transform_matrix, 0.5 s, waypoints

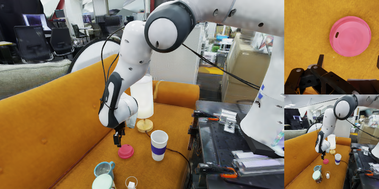R 581 -126 88, -4 2 -100, -12 99 2, 89. Camera 292 427 726, 23 -85 -48, -97 -24 -5
matrix: -0.992 -0.120 -0.035 0.581 -0.121 0.993 0.017 -0.126 0.033 0.021 -0.999 0.088; gripper: 0.089

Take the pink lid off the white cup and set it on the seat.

matrix: -0.987 -0.144 -0.065 0.564 -0.144 0.989 0.008 -0.121 0.063 0.017 -0.998 0.102
